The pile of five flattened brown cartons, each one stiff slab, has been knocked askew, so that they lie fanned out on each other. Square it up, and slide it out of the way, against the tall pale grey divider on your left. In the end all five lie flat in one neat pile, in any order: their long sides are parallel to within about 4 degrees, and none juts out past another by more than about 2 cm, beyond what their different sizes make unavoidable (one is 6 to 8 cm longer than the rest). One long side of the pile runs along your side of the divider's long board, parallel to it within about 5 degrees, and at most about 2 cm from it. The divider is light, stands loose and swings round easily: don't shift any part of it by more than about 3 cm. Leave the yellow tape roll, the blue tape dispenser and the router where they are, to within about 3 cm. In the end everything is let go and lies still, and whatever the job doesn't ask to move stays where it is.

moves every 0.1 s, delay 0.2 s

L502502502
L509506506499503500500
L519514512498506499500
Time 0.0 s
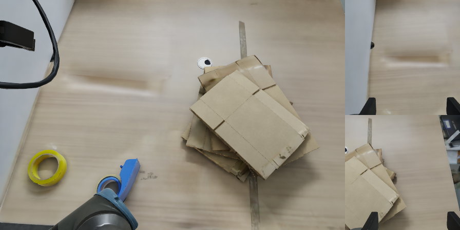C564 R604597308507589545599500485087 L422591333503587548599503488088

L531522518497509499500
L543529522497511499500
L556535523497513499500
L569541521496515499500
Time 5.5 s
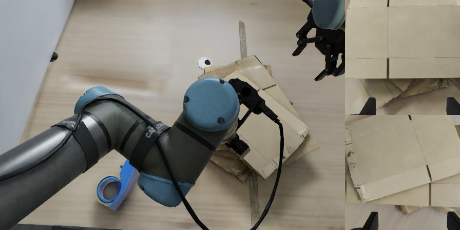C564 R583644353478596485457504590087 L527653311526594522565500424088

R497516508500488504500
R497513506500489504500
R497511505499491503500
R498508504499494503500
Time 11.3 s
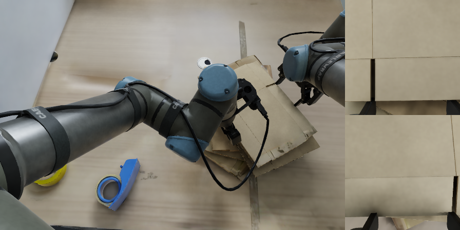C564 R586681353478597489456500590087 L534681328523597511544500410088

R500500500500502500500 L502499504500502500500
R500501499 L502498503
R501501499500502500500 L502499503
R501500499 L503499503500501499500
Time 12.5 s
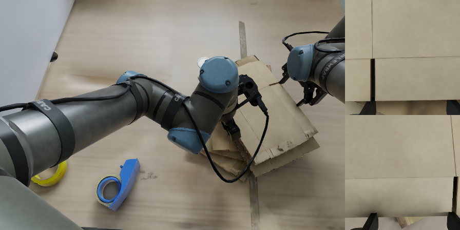C564 R588681353477597490461500592087 L534681331523597510539500408088

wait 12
R498503498499501501500 L500501501501502499500
R497505496499502501500 L498504501
R497507497 L498506501
R498508497 L500507500
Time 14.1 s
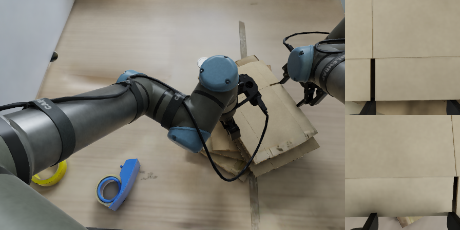C564 R588681353477597490462500592087 L534681332523597510538500407088

R503505503 L497505499
R507503507 L493503498
R511501511500499500500 L489502498500499500500
R508501508 L493501498
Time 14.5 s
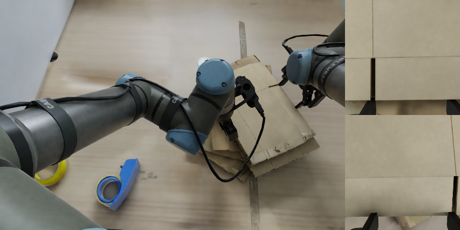C564 R589683354476597490463500593087 L533683332524597510537500407088

R504507503 L497507499
R500513500 L500512499
R500518499 L500517499
R495512497 L506511501
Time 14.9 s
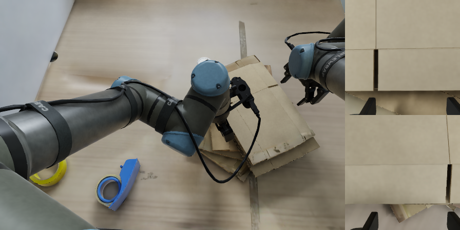C564 R590684356476597490462500592087 L531684332524597511538501408088

R489506494 L511505504
R490501495 L511500503
R495500497 L505499501
R497500497 L503496501
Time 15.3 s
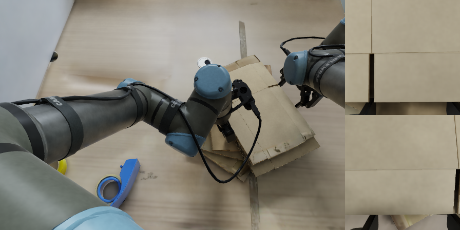C564 R589688355477597491462500593087 L533688333524597510538500408088

R497495498 L502491501
R497491498 L502486501
R496492498499502501500 L499488506500503499500
R496497497499506501500 L496493512500506499500
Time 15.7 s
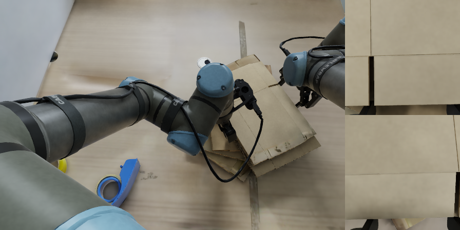C564 R588686355477597491462500593088 L534686333523597510538500408088

R495500497499508501500 L494497516500509499500
R495500496500508501500 L494498515501509499500
R495500496500507501500 L495499514501508499500
R494500496499508501500 L495499513500507500500
